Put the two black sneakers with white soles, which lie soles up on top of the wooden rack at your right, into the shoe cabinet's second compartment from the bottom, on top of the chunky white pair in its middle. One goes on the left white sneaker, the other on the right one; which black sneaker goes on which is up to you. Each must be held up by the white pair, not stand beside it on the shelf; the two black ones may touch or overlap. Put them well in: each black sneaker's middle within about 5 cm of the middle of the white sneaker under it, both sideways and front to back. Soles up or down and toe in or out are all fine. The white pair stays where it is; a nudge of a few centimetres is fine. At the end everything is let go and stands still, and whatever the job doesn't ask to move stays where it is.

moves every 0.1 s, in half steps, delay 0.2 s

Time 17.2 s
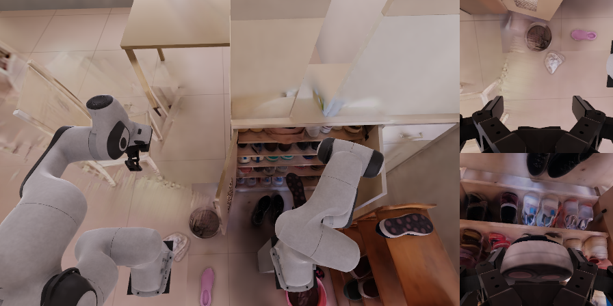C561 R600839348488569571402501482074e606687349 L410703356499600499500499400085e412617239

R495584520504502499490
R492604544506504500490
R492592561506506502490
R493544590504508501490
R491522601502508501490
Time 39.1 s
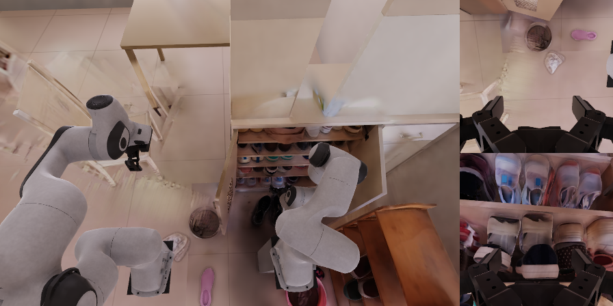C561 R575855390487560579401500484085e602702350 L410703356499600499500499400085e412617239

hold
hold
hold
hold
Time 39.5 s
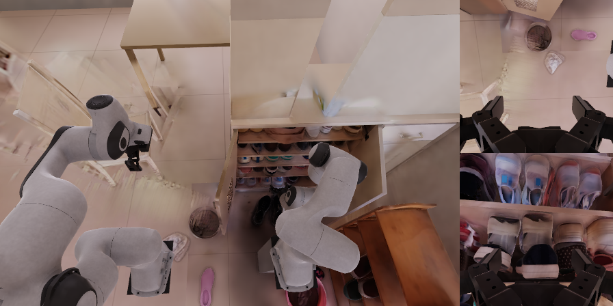C561 R575855390487560579401500484085e602702350 L410703356499600499500499400085e412617239

hold
hold
hold
hold
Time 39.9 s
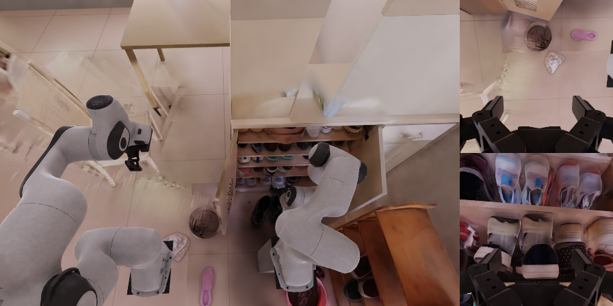C561 R575855390487560579401500484085e602702350 L410703356499600499500499400085e412617239

done
